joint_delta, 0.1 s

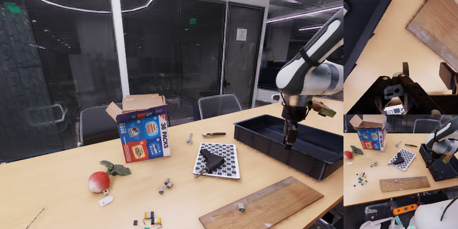R joints -19 0 -10 -143 2 141 -64, 403 -218 158, -3 3 -100, -54 84 4, 50. Camera 106 480 506, 83 -46 -32, -49 -87 -2

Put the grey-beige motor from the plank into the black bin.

R523456531428481552710501
